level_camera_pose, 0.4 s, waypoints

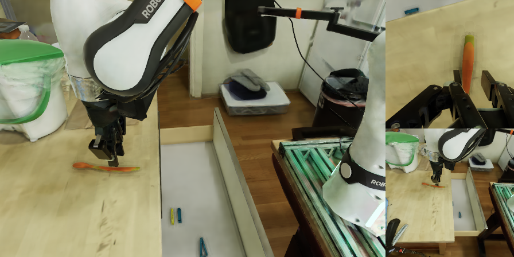R -175 412 442, 1 100 0, -13 0 -99, 32. Camera 459, 0 60 80, 100 0 0
R456603361501600500487500401032

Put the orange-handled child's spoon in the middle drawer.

R458613360500600501486501401032
